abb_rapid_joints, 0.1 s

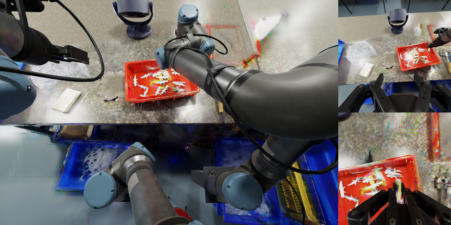R joints -60 -114 -93 -55 86 33, 645 -57 125, 16 -1 -99, -6 -100 0, 17. L joints -46 -54 -109 -85 71 42, 381 306 428, 50 -1 -86, -3 -100 -1, 88. Camera 80 6 753, 37 1 -93, 1 -100 0
T_ROB_R: MoveAbsJ [-60.2,-113.9,-93.3,-55.5,86.2,32.6], vmax, fine, tool0;
T_ROB_R: g_MoveTo 17.4;
T_ROB_L: MoveAbsJ [-46.2,-54.2,-109.4,-84.6,70.9,41.6], vmax, fine, tool0;
T_ROB_L: g_MoveTo 87.6;

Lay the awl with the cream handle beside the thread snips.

T_ROB_R: MoveAbsJ [-68.5,-113.6,-92.9,-57.4,87.1,38.0], vmax, fine, tool0;
T_ROB_R: g_MoveTo 0.3;
